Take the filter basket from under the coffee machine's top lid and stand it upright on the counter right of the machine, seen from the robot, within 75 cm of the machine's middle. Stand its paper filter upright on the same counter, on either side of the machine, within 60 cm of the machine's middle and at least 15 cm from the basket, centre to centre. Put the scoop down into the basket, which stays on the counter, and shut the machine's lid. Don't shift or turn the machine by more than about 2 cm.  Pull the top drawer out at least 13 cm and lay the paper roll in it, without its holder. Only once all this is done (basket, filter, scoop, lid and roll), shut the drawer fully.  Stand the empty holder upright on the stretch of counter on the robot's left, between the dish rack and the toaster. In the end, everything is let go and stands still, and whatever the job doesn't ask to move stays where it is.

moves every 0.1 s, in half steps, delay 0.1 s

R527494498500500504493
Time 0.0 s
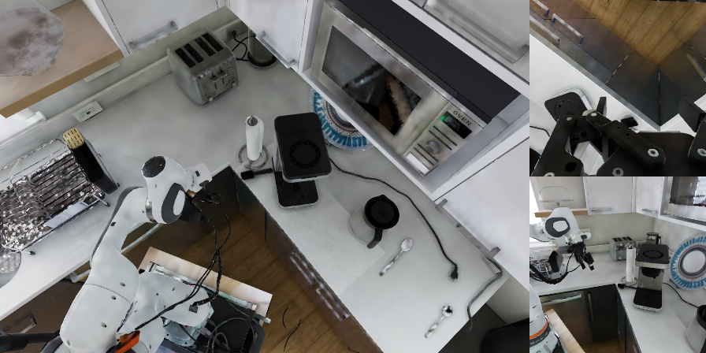C567 R456771341529596504408526530087e411695221

R554488496499498509493
R604478492497498517481
R646468492495496523487
R676458494493496526475
R687456494491496530485
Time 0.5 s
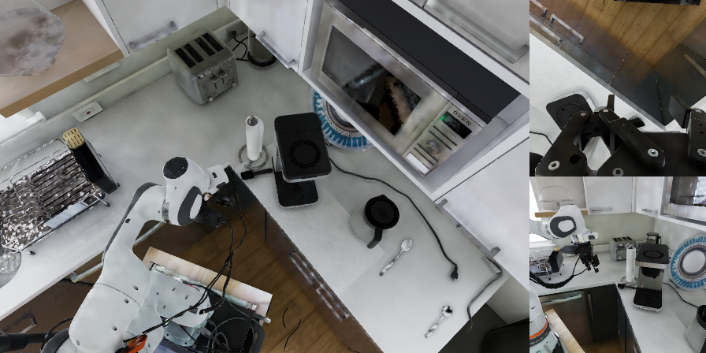C567 R468769339520598505406518529067e413693224

R690456494488496530473
R690456494485494531481
R688456497485494531475
R686456500487494532484
R678458505493496531476
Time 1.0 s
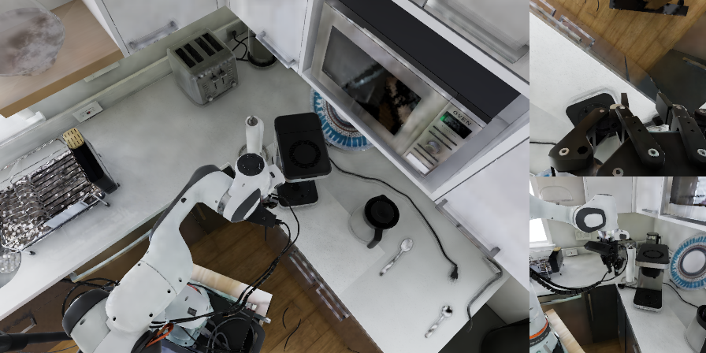C567 R502762335503600503404502527036e425686239

R672460508496496528483
R652464512503496521483
R639466516511496516491
R613470519522496507488
R596472520531498500495
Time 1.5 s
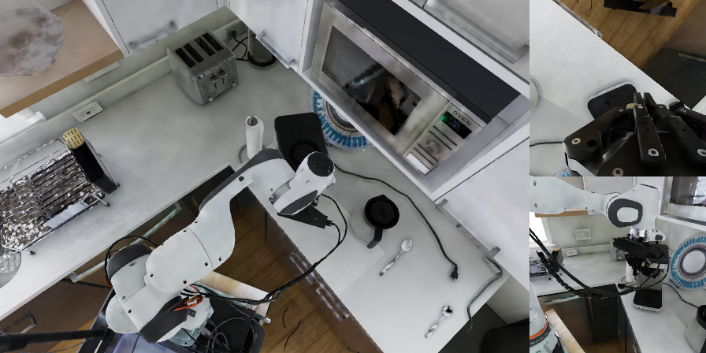C567 R530757335489599507404488526006e440683259

R572478521541502490494
R555482525551504482500
R534488526561506474500
R510494522568508470500
R490494520574508468500
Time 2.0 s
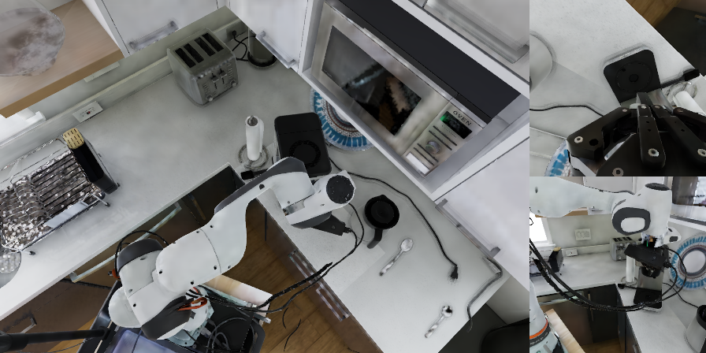C567 R545755341498594533404490525000e441684260

R479494515577508468500
R473494514575508467500
R472496515572508467500
R471498513559506473500
R471498508546502479500
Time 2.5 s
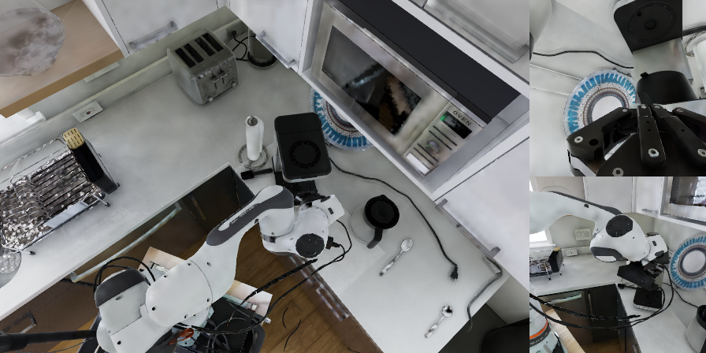C567 R547755346520569570404498529000e435684243

R476494504529500487500
R483488501519498493500
R488484500512498496500
R493484500508498495500
R494488501507500497500
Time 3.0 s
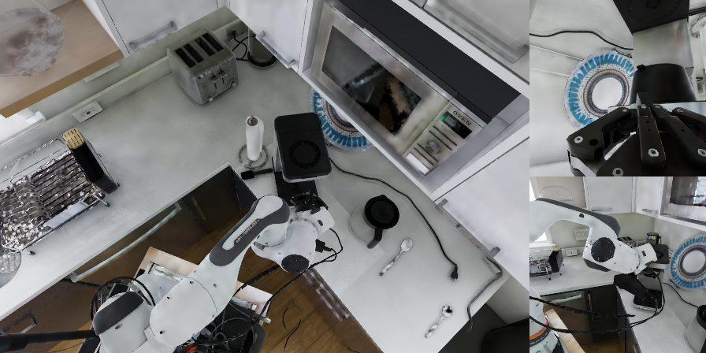C567 R544756347524557579405499530000e437687234

R494490501505500496500
R496494500
R496494500
R498496499
hold
